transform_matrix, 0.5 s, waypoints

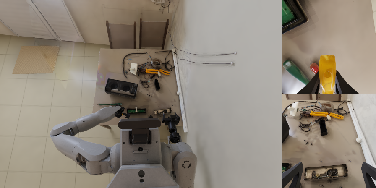R 297 -247 247, 92 1 -40, 1 -100 0, 89. L 345 188 81, 6 10 -99, -90 44 -1, 21. Camera 72 9 1413, 33 -2 -95, -2 -100 1
right matrix: 0.402 0.012 0.916 0.297 0.008 -1.000 0.010 -0.247 0.916 0.003 -0.402 0.247; gripper: 0.089
left matrix: -0.432 -0.900 0.057 0.345 -0.895 0.435 0.101 0.188 -0.116 -0.008 -0.993 0.081; gripper: 0.021

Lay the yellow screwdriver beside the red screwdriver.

right matrix: 0.401 0.013 0.916 0.297 0.009 -1.000 0.010 -0.247 0.916 0.004 -0.402 0.246
left matrix: -0.064 -0.998 0.021 0.354 -0.991 0.066 0.116 0.252 -0.117 -0.013 -0.993 0.067; gripper: 0.000
